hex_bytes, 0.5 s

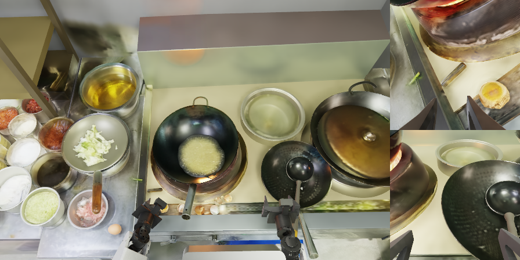R 294 1203 374, -1 35 94, 100 0 1, 89. L -208 1270 381, 11 58 81, 76 48 -45, 32. Camera 1372, -2 87 50, 100 2 0

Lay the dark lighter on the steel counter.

80080080080080080001E794807963613675D8AA5A
